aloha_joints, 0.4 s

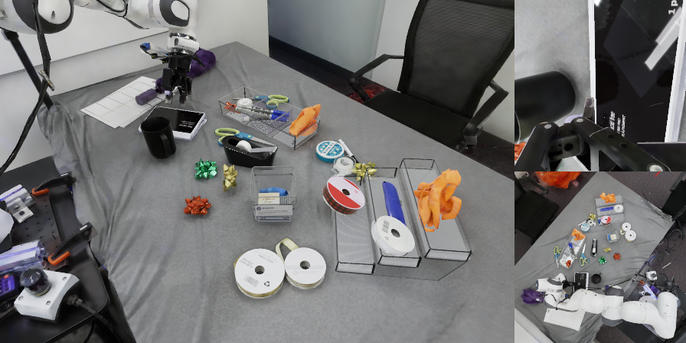R joints 29 68 -6 -51 -3 83 76, 570 234 60, -47 -37 -80, 64 48 -60, 84. Camera 274 -721 606, 39 63 -67, 82 -57 -5
[0.505, 1.182, -0.110, -0.891, -0.048, 1.445, 1.331, 0.95]

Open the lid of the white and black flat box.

[0.505, 1.224, -0.110, -0.883, -0.048, 1.460, 1.335, 0.95]
